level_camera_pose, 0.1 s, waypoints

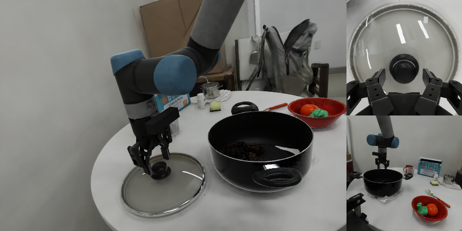R -117 337 474, 0 100 0, -62 0 -79, 64. Camera 405, -9 40 91, 98 21 0
R471584368500600500438500421064

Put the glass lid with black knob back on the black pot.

R471586368500600500438500421065
